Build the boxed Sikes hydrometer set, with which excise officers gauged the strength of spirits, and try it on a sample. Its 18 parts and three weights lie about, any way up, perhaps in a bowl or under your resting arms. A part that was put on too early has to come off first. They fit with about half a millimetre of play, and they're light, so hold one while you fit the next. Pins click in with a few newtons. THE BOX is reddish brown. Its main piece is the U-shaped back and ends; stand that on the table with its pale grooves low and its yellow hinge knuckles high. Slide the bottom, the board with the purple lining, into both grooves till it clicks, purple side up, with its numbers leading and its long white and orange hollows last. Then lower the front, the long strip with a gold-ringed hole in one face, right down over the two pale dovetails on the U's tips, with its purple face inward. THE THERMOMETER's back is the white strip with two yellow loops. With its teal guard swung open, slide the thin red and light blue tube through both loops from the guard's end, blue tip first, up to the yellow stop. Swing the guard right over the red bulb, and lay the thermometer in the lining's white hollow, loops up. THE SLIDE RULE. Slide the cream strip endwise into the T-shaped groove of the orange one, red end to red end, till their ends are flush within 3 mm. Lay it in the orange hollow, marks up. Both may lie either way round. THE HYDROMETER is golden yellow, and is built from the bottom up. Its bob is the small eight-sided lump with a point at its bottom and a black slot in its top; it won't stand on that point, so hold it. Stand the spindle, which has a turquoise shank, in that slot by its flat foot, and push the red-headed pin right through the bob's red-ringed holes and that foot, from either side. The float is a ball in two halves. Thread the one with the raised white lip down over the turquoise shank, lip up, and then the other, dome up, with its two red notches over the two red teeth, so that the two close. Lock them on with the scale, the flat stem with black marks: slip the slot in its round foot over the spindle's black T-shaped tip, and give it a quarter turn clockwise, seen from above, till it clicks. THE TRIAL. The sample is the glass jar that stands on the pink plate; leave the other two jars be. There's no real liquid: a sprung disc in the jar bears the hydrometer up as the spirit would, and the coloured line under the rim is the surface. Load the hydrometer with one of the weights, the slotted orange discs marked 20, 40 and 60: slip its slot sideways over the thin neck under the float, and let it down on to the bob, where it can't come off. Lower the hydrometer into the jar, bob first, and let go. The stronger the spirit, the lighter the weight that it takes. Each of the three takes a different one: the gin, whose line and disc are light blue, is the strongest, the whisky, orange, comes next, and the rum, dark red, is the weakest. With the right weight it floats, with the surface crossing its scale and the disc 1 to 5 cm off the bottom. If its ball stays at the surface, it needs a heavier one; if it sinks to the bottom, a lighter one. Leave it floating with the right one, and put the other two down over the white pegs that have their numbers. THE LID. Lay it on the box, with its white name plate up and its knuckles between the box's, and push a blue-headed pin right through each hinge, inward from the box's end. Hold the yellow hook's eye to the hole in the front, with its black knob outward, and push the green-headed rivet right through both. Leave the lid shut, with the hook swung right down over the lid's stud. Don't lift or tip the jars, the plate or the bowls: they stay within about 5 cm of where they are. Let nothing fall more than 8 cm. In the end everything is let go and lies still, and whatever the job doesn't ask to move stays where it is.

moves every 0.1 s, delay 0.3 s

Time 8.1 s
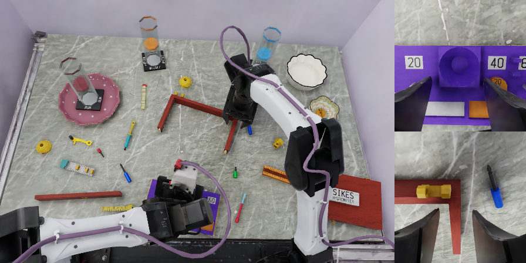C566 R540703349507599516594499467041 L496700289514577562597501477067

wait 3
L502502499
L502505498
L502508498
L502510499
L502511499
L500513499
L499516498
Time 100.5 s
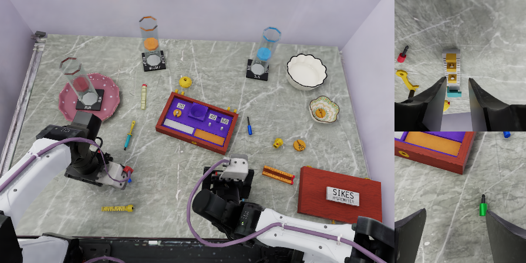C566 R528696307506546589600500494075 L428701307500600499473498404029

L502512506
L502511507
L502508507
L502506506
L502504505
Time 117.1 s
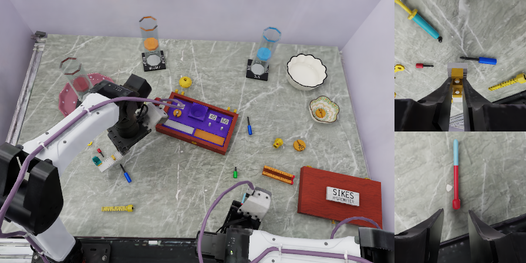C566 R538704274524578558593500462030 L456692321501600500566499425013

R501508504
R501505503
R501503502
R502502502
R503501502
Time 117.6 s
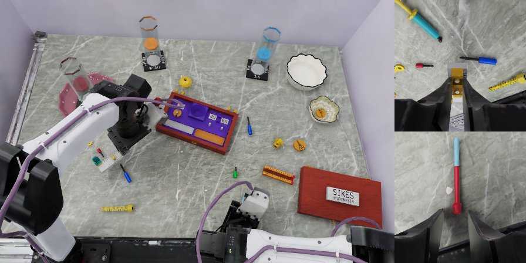C566 R538707274523578558593500462030 L456692321501600500566499425013

R503501502
R503501502
R501500502
R501500502
hold
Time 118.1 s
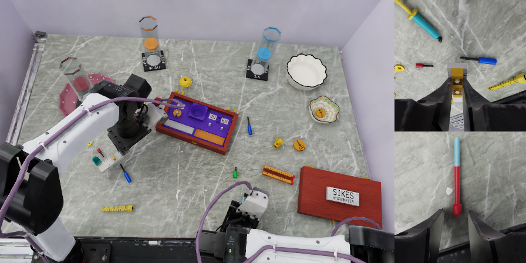C566 R538707275523578558593500463030 L456692321501600500566499425013

hold
hold
R501500500501500500470
R500500500501500500470
R500500499500500501482
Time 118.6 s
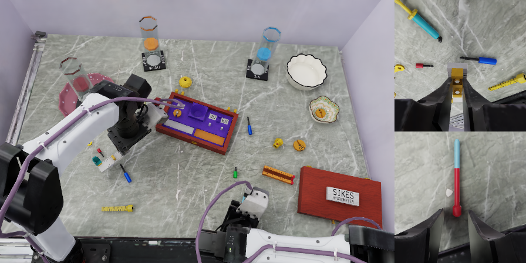C566 R538707275523577559593500463030 L456692321501600500566499425013

R499500499500500501492
R499500499500500501492
R499500499500500501492
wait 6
R500490500
R500481500
R495462502
R491446504500498500492
R463453516502493501492 L505500504500496499490
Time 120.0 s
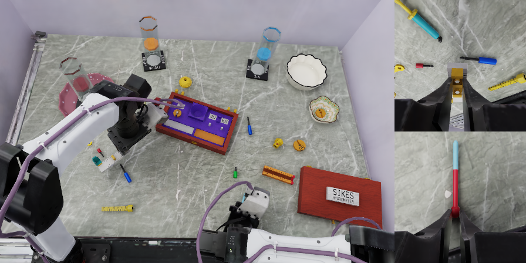C566 R539707275523577559593501463009 L456692321501600500566499425013

R445469527504489501492 L510501507500492499490
R430487536506484499492 L523501516500481497490
R417496541507481501492 L534501526501471496490
R406495544508479505492 L548502536500459494490
R400492546509479508492 L556503538499451493490
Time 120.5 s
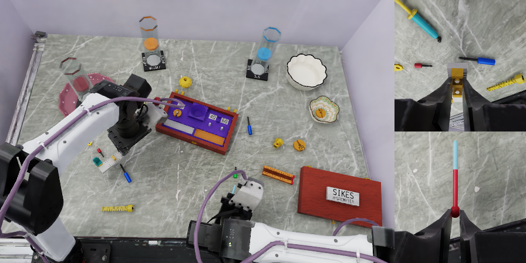C566 R525695281517577562594505468009 L457692322502600500570499428013

R402490546510479509492 L555503535499450493490
R406490544510480508492 L549502530498452494490
R428488541508484507492 L537502519497462496490
R447486539507488505492 L528501514497470497490
R468485531505492504492 L519503508497479498490
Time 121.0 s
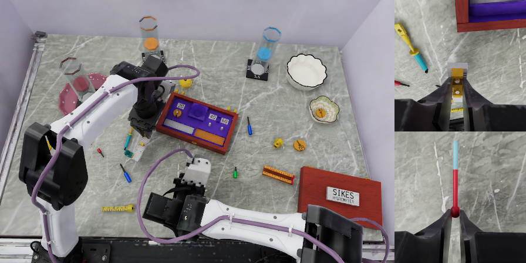C566 R496698297500573568599511488009 L475693336509599506595493470013

R478486523503494503492 L514503505497485499490
R481488513501495503492 L510503503498491500490
R483490507501495503492 L508503502498495500490
R483491504500495504492 L506503501498497501490
R484492503500496504492 L505504501
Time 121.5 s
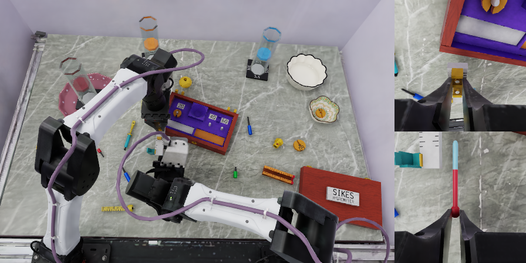C566 R487697307495569572599512496009 L482692340511599507599490496013

R484492503500496504491 L505504502
R485492503500497504491 L505504501
R487493503500497504491 L504504501
R487493502500498504491 L504502500
R489494501500498504491 L504500501
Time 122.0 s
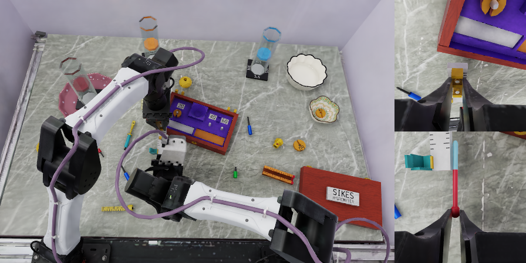C566 R486697308493569572599512498010 L483693340510599506600490499013

R490494500500499504492 L505499501
R492496500500499503492 L506499501
R493497500500500503492 L506500500
R493497500500500503492 L506500500
R494497500 L506500500
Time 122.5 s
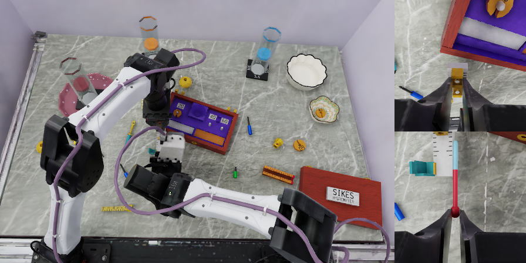C566 R485696309492570571599513499009 L482693340507600505600493499013

R494497500 L506500500500500497490
R494496500500500503492 L506500500500500497490
R494497500 L506500500
R497499497500500502492 L506499500
R499501494500500501492 L506499500
R495499494499500500492 L506500500
R492498493499500499492 L506500500
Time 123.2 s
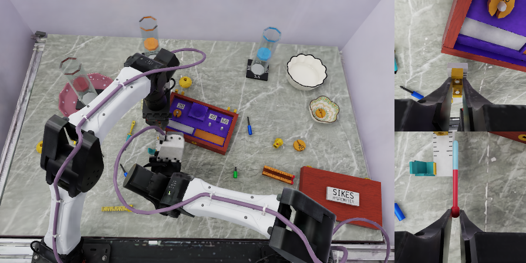C566 R485696309492570571599512499009 L481693340507600506600493499013

R490497493 L505500500
R491497496 L505500500
R492497500500500501492 L505500500
R492497502 L505500500
R492497502 L505500500
R492497504 L505500500
R492497506500500503492 L505500500
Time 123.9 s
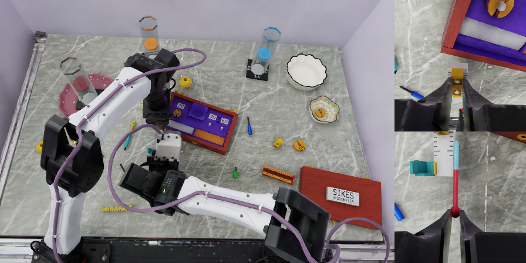C566 R484696309496572570600508498009 L482693340507600506600493499013

R492497506500500503492 L505500499
R492497504500499504492 L504500498
R492497502501499504492 L504499498
R492497501501499504492 L504500497
R492497501501499504492 L504500497
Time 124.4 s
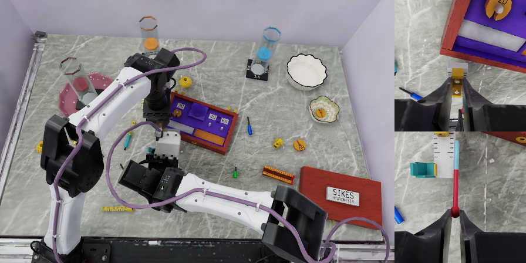C566 R484696311497572569600507497009 L482693341507600507600493499013

R492497501501499504492 L504500497
R492497501501499504492 L503500497
R492497501501499504492 L503500497
R493498497501499503492 L504500497
R494499493 L503500497
R490498491500499502492 L504500497
R486497491 L503500497
R485496490 L503499497
R485496494500498502492 L504500498
R486496497500498503492 L504500498
R486495501500499503492 L504499499
R486495502501499504492 L504500498
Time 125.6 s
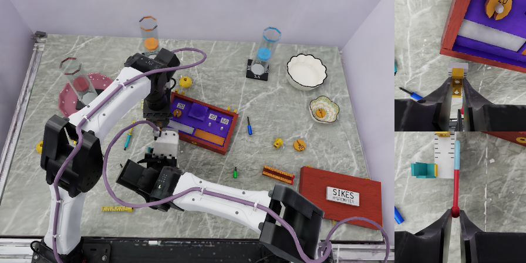C566 R484696310499572569600505497009 L482693340507600506600493499013

R486495504501499504491 L504500498
R487495504501499505491 L504499498
R487495504501499505491 L504499498
R487495503501499505491 L504500498
R487495503501499506491 L504500497
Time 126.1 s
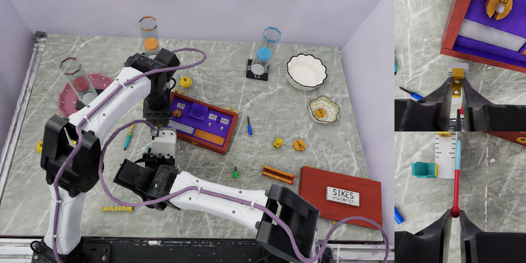C566 R483696310500573568600503497010 L482693341507600506600493499013

R487495503502499506491 L504499497
R487495503502499506491 L504500497
R488495503502499506491 L504499497
R488495503502499506491 L504500497
R489496500501499505491 L504500497
R490497497501499504491 L504500497
R490498494501499503491 L504499497
R491499490501499502491 L504500497
R487497491 L504500497
R484496491502498501491 L504500497
R483496492 L504499498
R484496495502499502491 L505500499
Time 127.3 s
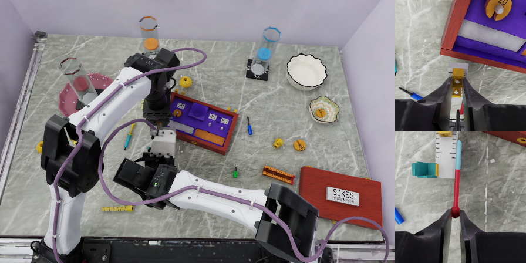C566 R483695310500573568600503497010 L482693340507600506600493499013

R486496498502499503491 L505500499
R488496502502499504491 L505499499
R489496502502499505491 L505499499
R489495503502499505491 L505499499
R488495505502500505491 L505500499
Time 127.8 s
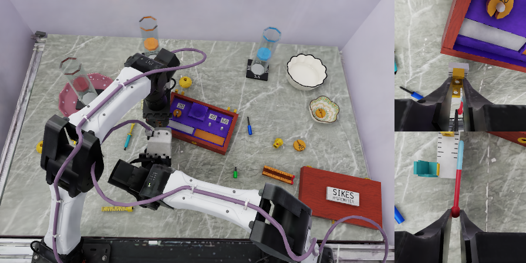C566 R482695310503573568600499497010 L482693340507600506600493499013

R489495505502500505491 L505499499
R489495505502500505491 L505499499
R490497503502499504491 L505499499
R502503501 L496500499
R504504500 L493500500
R505504500 L493500500
R505504500 L493500500
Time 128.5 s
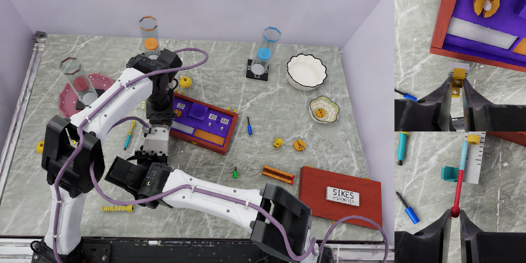C566 R478693311497572569600506498010 L485693340511599506599489499013

R505504500 L493500500
R505505500 L494500500
R505505500 L494500499
R506505499 L494500499
R506505499 L495500499
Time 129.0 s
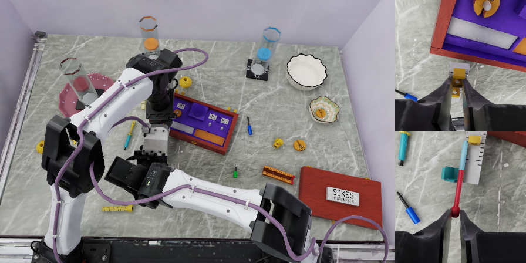C566 R478693312497572569600506498010 L485693340511599506599490499013

R507504499 L497500499
R507504499499501497491 L497501500
R507504498499500497491 L497500500
R507504498499500497491 L497500500
R506504498499500497491 L498500500
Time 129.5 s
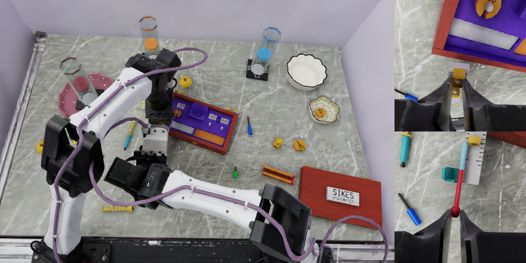C566 R478693312497571570600506498010 L484693340511599506599489499013

R505502499 L497501500
R505501499 L498501500
R505501499 L497500500
R504501499 L498500500
R504501499 L498500500
R504501499 L498501500
R504501499 L497501500
R504501499 L497500500
R503501499 L497501500
R503500500 L498500500
R502500500 L498500500
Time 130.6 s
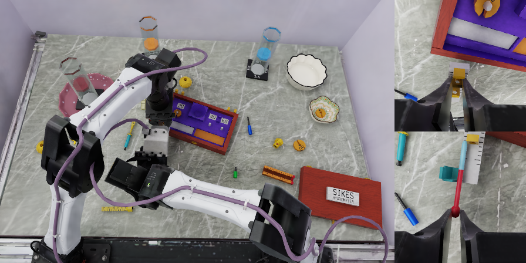C566 R478694311498571570600505498010 L484693340511599506599489499013

hold
R499499502
R498499502
R498499502
R497499501
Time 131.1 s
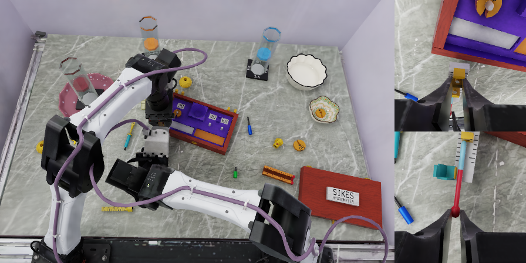C566 R480694311499572569600503498010 L484693340511599505599490499013

R495499500501500503491
R492499499501500504491
R491499499502500505491
R489499500503500506491
R490499500502500505491
R491497500502500505491
R492496500502500504491
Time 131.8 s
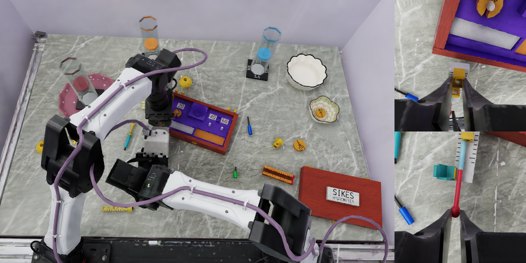C566 R479695311498572570600504498010 L484694340510599506599490499013

R493496500502500503491
R494496499502500503491
R494496499502500503491
R494496500501500503491
R495497500
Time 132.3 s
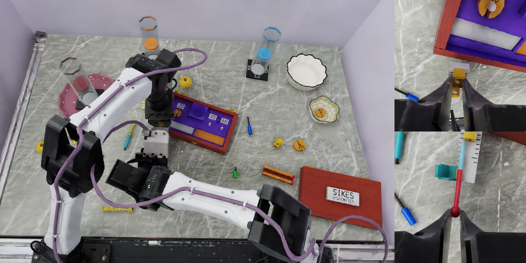C566 R478695311497571570600505498010 L484694340510599506600491499013

R497497501
R497497501
R498497501
R498497501
R498497500
R498498501
R498498500
R498498500
R498498500
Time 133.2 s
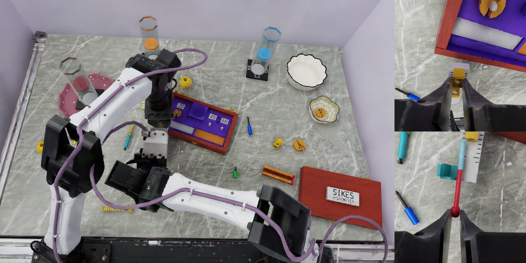C566 R477695311496571571600506499010 L483694340509599506600491498013

R498498500
R498498500
R499498500
R499498500
R499498500
R499498500
R499498500
R499498500
R500498499
R502498497
R505498496
R507498494
R507498495
R508498495
R510499495
R510500496
R509500496
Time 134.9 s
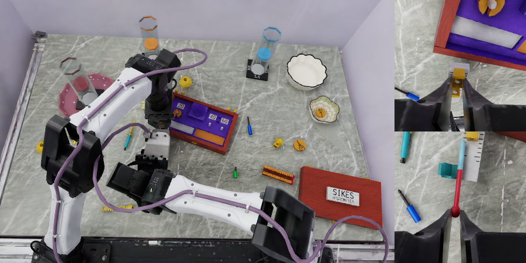C566 R477694310494570571600510499010 L484693340510599505600490498013

R509501498500501497491 L498500501
R509502498499501496491 L498500501
R509502498499500496491 L498500501
R509502498499500496491 L498500501
R509502498499500496491
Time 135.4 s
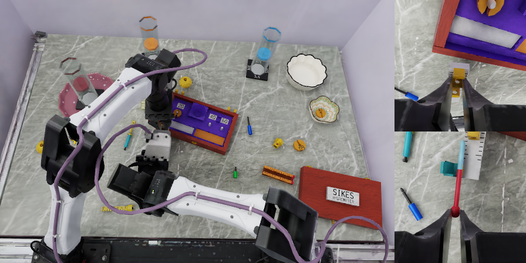C566 R477694309493570572599511499010 L484693339510599505599490499013

R509502498499500496491
R509502499499500496491
R508502499500500496491
R506502500
R503502500
hold
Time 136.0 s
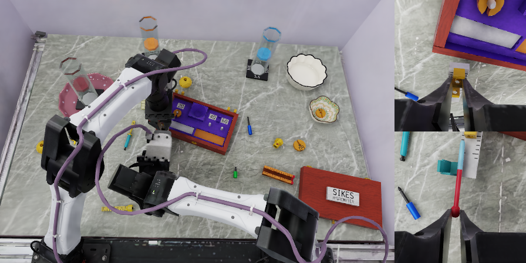C566 R479694309495570571600509499010 L484693339510599505599490499013

hold
hold
hold
R500501503500502500491
R499502505500503501491
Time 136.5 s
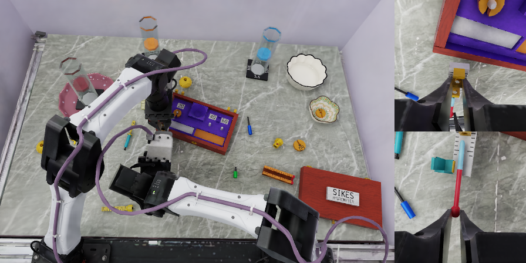C566 R480694309496570571600508498010 L484693340510599505600490499013

R499502506
R498502508
R498502508
R497502507
R497502505
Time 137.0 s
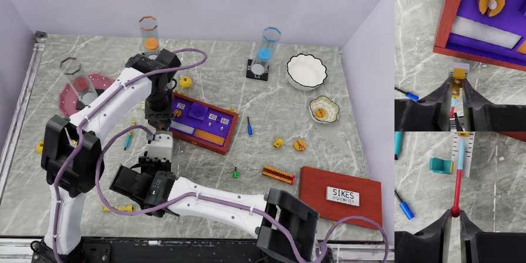C566 R480694309497570571600507498010 L484693340510599505600490499013

R497502506
R497502506
R497502506
R497502505
R496502504
R496502503
R497503501
R498502500
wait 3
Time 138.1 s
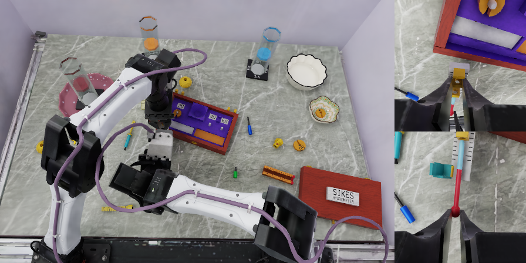C566 R480695310497570571600507497010 L484693340510599505600490499013

R499500501
R499500503
R499500504
R500500504
R500500503
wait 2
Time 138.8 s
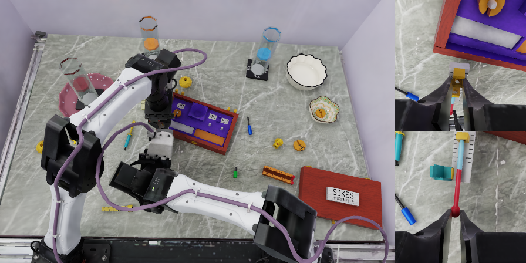C566 R480695311497570571600509496010 L484693340510599505600490499013

hold
R499500501
R499500503
R500500506
R500499508
R500499508
R500499508499499500491
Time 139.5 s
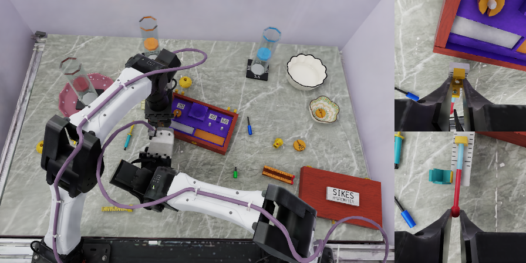C566 R480695312497570572600508495010 L484693340510599505600490499013

R499500506
R499500505
R499500503
hold
R498500498
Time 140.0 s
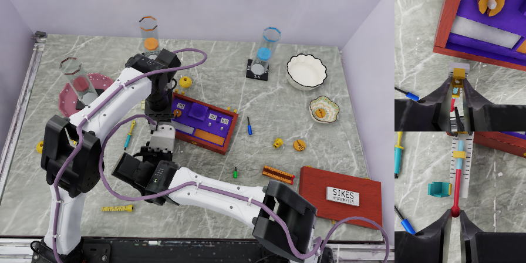C566 R481694316498569572599509495010 L484693340510599505600490499013

R498500498
R498500498
R498501498
R499501498
R499500498
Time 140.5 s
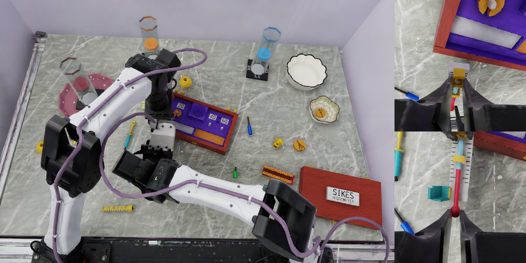C566 R481694317498569572600508495010 L484693340510599505600490499013

R499500498
hold
hold
hold
hold
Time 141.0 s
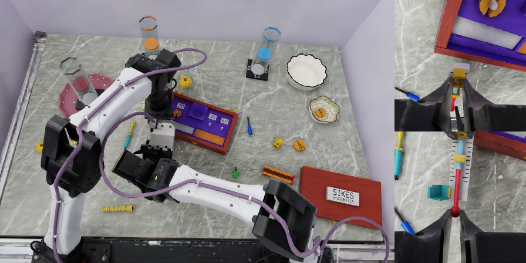C566 R481694316497570571600508496010 L483693340509599505600491499013

R498500498
R497500498
R498500501500501501491
R500500505501503501491
R500500506
R500500506
R500500507
R500499508
R500500507
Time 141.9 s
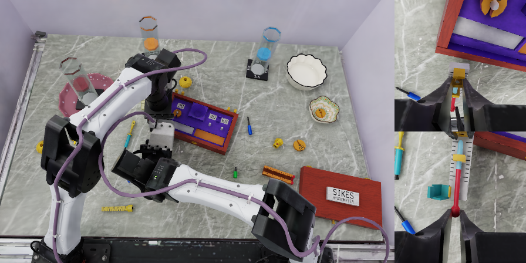C566 R480694316497570571600508496010 L483693340509599506600491499013

R500500505
R500500504
R499500503
R500500505
R500500507
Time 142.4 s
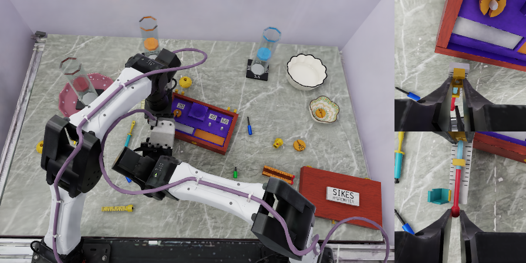C566 R481694318498570571599509495010 L483693340509599506600491499013

R500500508
R500500509
R499500507
R499500505
R499500503
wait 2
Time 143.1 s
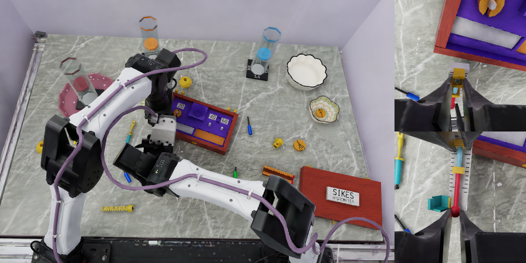C566 R481694320498570571599509493010 L484693340510599505600490499013

R498500501
hold
hold
hold
hold
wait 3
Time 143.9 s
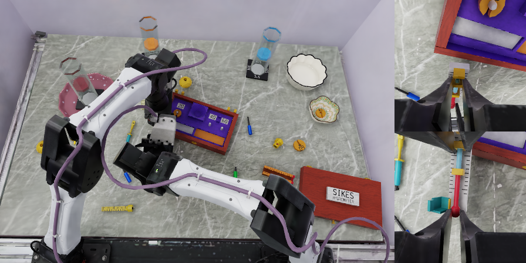C566 R481694320498570572599509494010 L483693340509599506600491499013

hold
R500500500500499500514
R500500500500500500511
R500500500500500500510
L502500499
L502500498
L502500499
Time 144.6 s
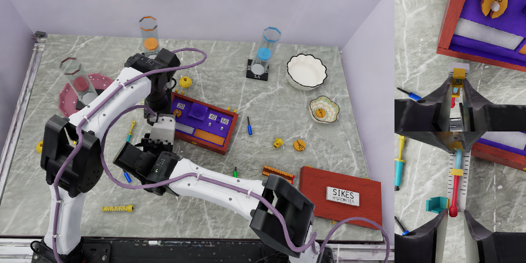C566 R481694321498570572599508495020 L483693340509599506600491498013

L502501499
L502500499
R499501492 L502500499
R497501485 L502500499
R498501485500500500500 L502500499
R498502481 L502500499
R499502479 L502500499
R503503481
R504504480 L500501503
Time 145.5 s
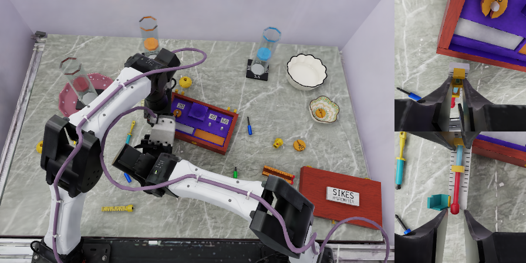C566 R479694319497569572599510494020 L483693340510599505600490499013

R504503482 L501501503
R508503487499500498480 L499501503
R511503492499500497480 L497501502
R514502497500500497488 L495501501
R515502500500500497500 L495501501
